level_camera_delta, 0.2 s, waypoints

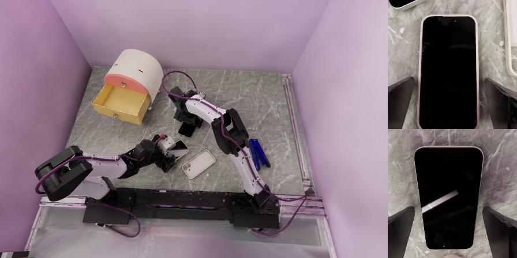R -13 954 544, 16 93 34, 91 -1 -41, 89. L -107 950 371, 67 55 50, 60 -1 -80, 89. Camera 974, 1 88 47, 100 -1 0

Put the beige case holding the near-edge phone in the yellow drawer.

R500499500499500500501 L500501500501499500497
